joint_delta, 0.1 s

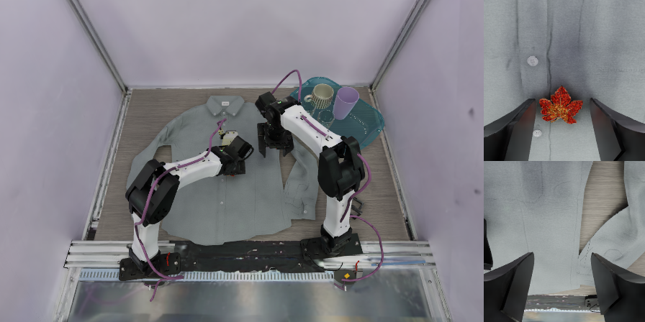R joints 23 109 94 -66 5 27, 330 -155 111, 15 -1 -99, -5 -100 1, 63. L joints -48 116 78 -27 -24 -40, 329 10 24, 55 -2 -84, -5 -100 -1, 59. Camera -158 -7 980, 47 -3 -88, -10 -99 -2

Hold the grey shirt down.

R500500500500500500501 L500486518469502497501
